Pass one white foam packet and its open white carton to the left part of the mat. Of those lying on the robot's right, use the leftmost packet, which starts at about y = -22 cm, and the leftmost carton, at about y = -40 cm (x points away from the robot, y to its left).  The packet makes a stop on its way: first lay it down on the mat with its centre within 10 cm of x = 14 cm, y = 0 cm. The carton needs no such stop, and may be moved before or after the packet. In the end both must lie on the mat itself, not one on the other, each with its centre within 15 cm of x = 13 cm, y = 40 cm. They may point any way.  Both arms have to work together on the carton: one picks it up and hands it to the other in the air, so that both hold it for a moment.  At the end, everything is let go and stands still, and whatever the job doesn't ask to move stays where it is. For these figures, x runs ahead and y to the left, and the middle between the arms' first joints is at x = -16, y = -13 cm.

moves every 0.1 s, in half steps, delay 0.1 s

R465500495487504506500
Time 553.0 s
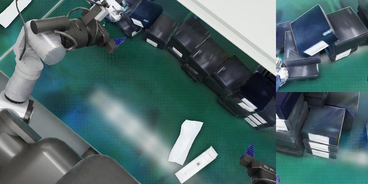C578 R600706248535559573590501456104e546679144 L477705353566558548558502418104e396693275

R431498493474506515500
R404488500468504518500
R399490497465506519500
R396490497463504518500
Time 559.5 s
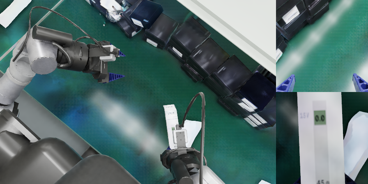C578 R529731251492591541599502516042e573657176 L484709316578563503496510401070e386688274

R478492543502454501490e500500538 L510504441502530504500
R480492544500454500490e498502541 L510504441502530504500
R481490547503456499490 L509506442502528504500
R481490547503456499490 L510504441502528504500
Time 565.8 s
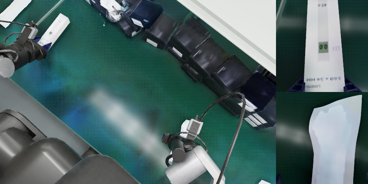C578 R540748256513594532592500461100e565672183 L400747358533566567584511447041e375683248

hold
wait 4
R502518504 L500512500
R506538509 L500526500503500499490
R503542507498500499500 L498532499
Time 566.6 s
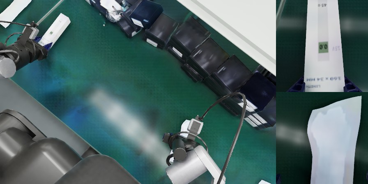C578 R541751257513594532592501461100e564673182 L400748358534565568584512447041e376684248

R501536505 L497528498
R500526504 L498518499
R501520503 L498514499
R497510501498500499460 L498508499500500500529
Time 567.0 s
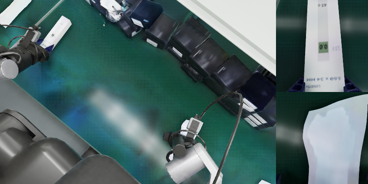C578 R542757258514594532592500461100e563675183 L400753358534565568584512447041e377685248

R496504500500500500460 L498504499500500500529
R497500501500500500460 L498502499500500500520
R497500501500500500460 L498502499
R497500501500500500471 L497504498
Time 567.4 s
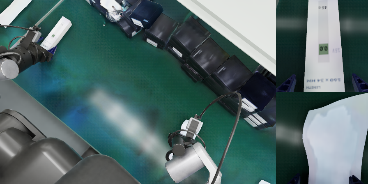C578 R542758258514594531592500461049e562676184 L400753358534565568584512447067e377685248

R497500501500500500485
R497500501500498500489
R497500501500498500489
R499500502500500500489
R500480504 L500472500
R503460507 L500444500
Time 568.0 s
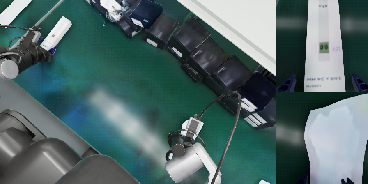C578 R541758258514594531592499461038e562676184 L400753358534565568584511447067e377685248

R506442513 L501424503
R508438514 L501424503
R504460512 L499452502
R506484506 L499482502
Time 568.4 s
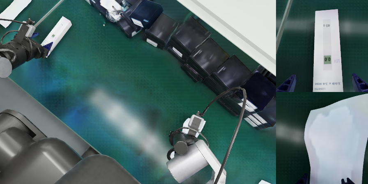C578 R542748260514594531592500461038e565672186 L400740358534565568584511448067e374681246

R504496500
R504496500
R503498502
R503498502
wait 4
R470484519500496500490 L521484489492498502533
R438468540500492500490 L540468480485496505533
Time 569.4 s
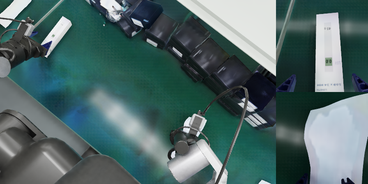C578 R542746261514594531592499461038e564672188 L400739357533566567585511448074e373681246

R403470558501486503490 L564460471484496507520
R397480561500486500490 L576466464481494505500
R394492562500488500490 L586474459481496505500
R396500563500488500490 L584482458481496505500
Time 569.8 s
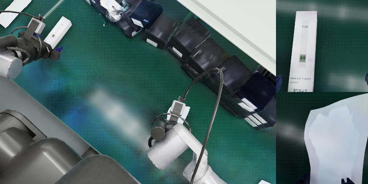C578 R523741272511594533595500468038e557675204 L412733350526577559587508452099e374682249

R399508562500488500490 L585492456479496504500
R401512562500488500490 L585496456481496505500
R422538546500490500490 L585498456481496505500
R443560536498490499490 L585500456479496504500
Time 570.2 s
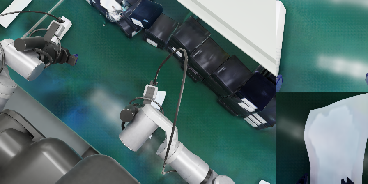C578 R503743285508594534597500477038e544677219 L427732341520586547590504456099e379686259

R473568514e471506517 L578500461481496505500
R486564503e484506507 L572500462484496504500
R499548497 L563500466486498503500e524494561
R498532496 L555500471487498502500e515486560
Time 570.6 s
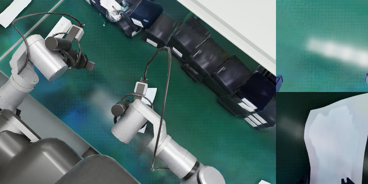C578 R497754289507594534598500480038e537679223 L442732332515592535592501460099e388690270

R498518496 L528502484492500502500
R495508497 L512502496
R495504497
R495504497
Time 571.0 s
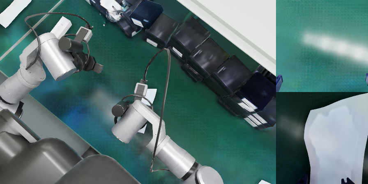C578 R498757289508594534598499480038e536680223 L447732330514594531592500460099e389688277

R497504498
R495504497
R497502498
hold
hold
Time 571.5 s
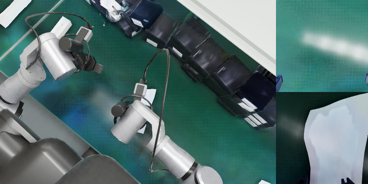C578 R497758289507594533598500480038e536680223 L447732330514594531592500460099e389688277

hold
R500500500500500500540
R500500500500500500540
R500500500500500500540
R500500500500500500527
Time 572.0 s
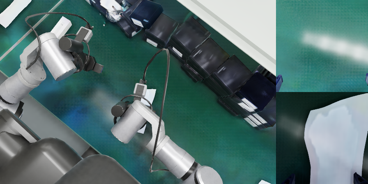C578 R497758289507594533598500480074e536680223 L447732330514594531592500460099e389688277

R500500500500502500514
R500500500500500500505
hold
hold
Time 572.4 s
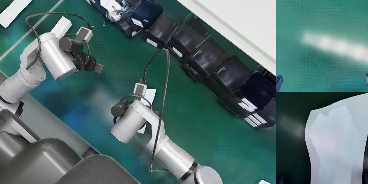C578 R497758289507594534598500480094e536680223 L447732330514594531592500460099e389688277

hold
R504464498
R505428496
R522400490503502502500 L527504474499496502500e502488524
R541396476503504502500 L556506450496494502500e520494536
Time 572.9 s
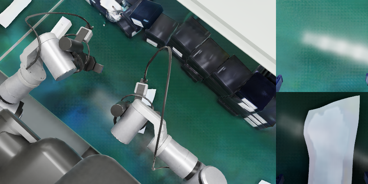C578 R498749287507594532598499479094e540677222 L448733329513594531592500462099e390688278

R569420456503506499500 L578506433495496501500
R579444443e584464446 L587506427495494501500
R591468431502504501500e587464427 L592508423495494501500e552460595
R593474433502504501500 L587508427495496504500e569452598
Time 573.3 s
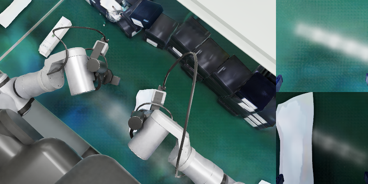C578 R514735276509594533597500475094e555671213 L463734315510596527595499469099e399687288

R593482428500506500500 L588512429495496501500
R594482431502506501500 L588512429495494501500
R589484430 L583522426493492503500e608488531
R587484434502504501500 L580528434496494502500e602500509
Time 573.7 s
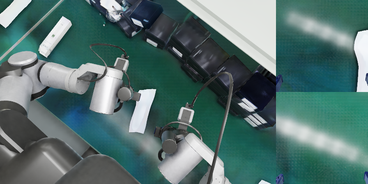C578 R534731262509594533596500472094e568663194 L481737300506597523597500475099e416682301

R575486443500506500500 L568538443496496502500
R565488451 L557542453495494501500
R533492476 L541540464496494500500
R510496495 L533536473497496501500e537492501
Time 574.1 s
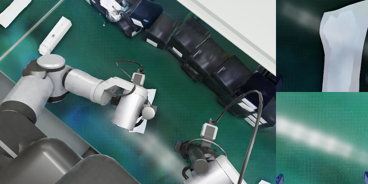C578 R548729251510594532595500469094e574655177 L493745289504598520598500479099e432684300

R496498502 L518520485e525484513
R496498502 L507504500
R496498502
hold
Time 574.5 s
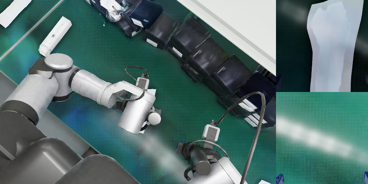C578 R549729250510594532595500469094e574654175 L496748286503598520598501480099e436683300

hold
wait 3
L502528508499498497500
L504556516
L496554518
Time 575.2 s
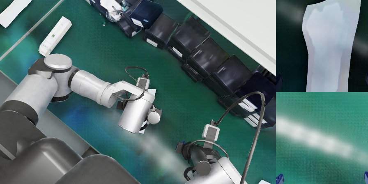C578 R549729250510594532595500469094e574654175 L498752287505598519598499480099e435683300

L499538513e500494507
L501520505500500500460e502490508
L499506506502500501460
L499500502500500500460
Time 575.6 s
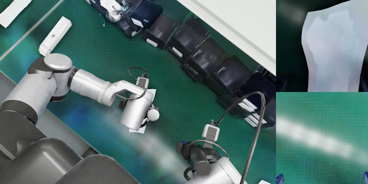C578 R549729250510594532595500469094e574654175 L497759289504598519598499481077e434683300

L501498503500500500460
L502498501500500500472
L503498499500500500486
L503500499500500500488
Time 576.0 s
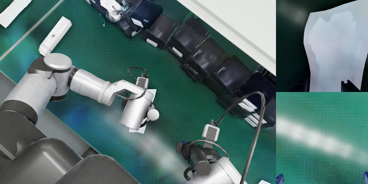C578 R549729250510594532595500469094e574654175 L497759289504598519598499481039e434683300

L500500500500500500488
L500500500500500500488
L501480503
L500460507
L504444512
L504440512
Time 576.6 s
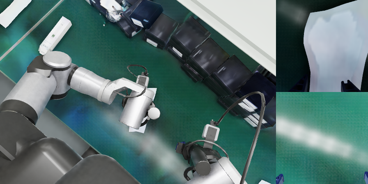C578 R549729250510594532595500469094e574654175 L497753290504598519598500481039e435681302

L505462508e507470523
L502488504e504480516
hold
hold
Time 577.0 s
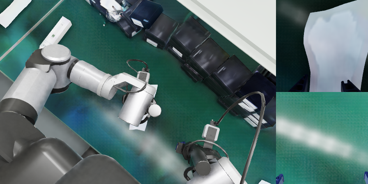C578 R549729250510594532595500469094e574654175 L498747291504598519598500481039e435677305

hold
L472484523500504500490
L442466549500508500490
L422468570501510498490
L414480572501510498490e395436534
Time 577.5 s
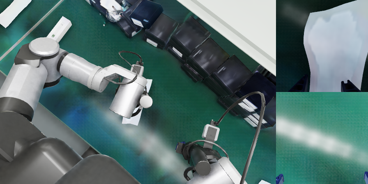C578 R549729250510594532595500469094e574654175 L490743298505598519597500477039e426672309

L406492576500510500490e390434522
L408498577500512500490
L404500577500510500490
L403500579500508500490
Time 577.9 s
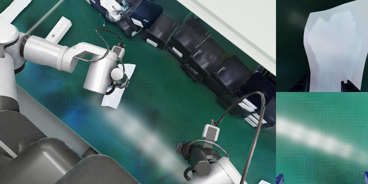C578 R549729250510594532595500469094e574654175 L471741314507598519595499468039e405659313

L404500580501508503490
L402502583501508503490
L403502582500508500490e442442476
L399502584502508501490e454448476
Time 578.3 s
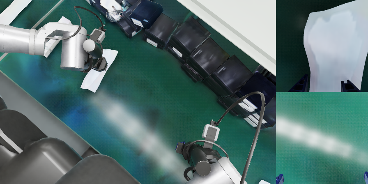C578 R549729250510594532595500469094e574654175 L452741330509598517592499460039e389644310

L402506583502508501490
L402510583502508501490
L422536567502506501490
L439560550501502503490
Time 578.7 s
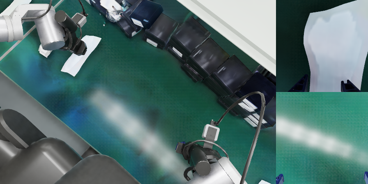C578 R549729250510594532595500469094e574654175 L434743346511598517588499452039e383637307

L467568520
L484560511
L495544504
L498528503
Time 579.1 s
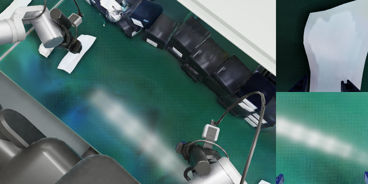C578 R549729250510594532595500469094e574654175 L428755351510598517588499452039e384645307

L498512503
L499504502
hold
hold
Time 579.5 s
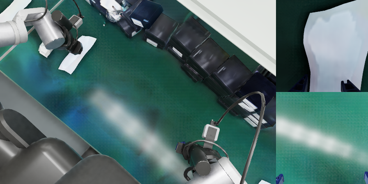C578 R549729250510594532595500469094e574654175 L428758351510598517588499452039e384647307

L499502502502500501540
L499502502502500501540
L502502497500500500540
L502502497500502500524
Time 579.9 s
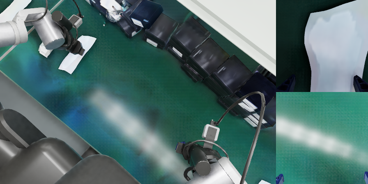C578 R549729250510594532595500469094e574654175 L427758351509598517588500452075e384647307

L501500498500500500511
hold
hold
hold
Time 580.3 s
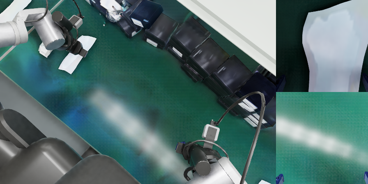C578 R549729250510594532595500469094e574654175 L428758351509598517588500452091e384646307

hold
L497464501
L497428501
L491398506
L484388504
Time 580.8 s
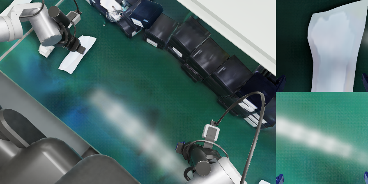C578 R549729250510594532595500469094e574654175 L427748351510598517588500452091e383639306

L475390510
L473402509
L473422509
L475434510
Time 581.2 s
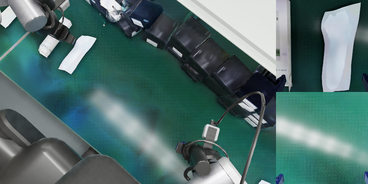C578 R549729250510594532595500469094e574654175 L422727353510598517588500452091e381619304

L485464505
L493490503
hold
hold
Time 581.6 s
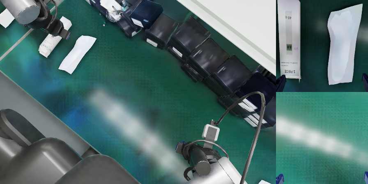C578 R549729250510594532595500469094e574654175 L420720354509598517588500452091e382612302

hold
hold
hold
hold
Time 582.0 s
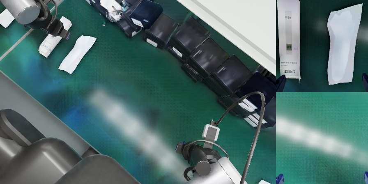C578 R549729250510594532595500469094e574654175 L420720354509598517588500452091e382612302

hold
hold
hold
hold
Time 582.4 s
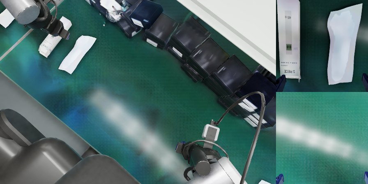C578 R549729250510594532595500469094e574654175 L420720354509598517588500452091e382612302

hold
hold
hold
hold
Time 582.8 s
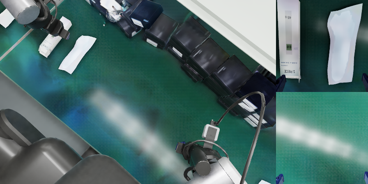C578 R549729250510594532595500469094e574654175 L420720354509598517588500452091e382612302

done
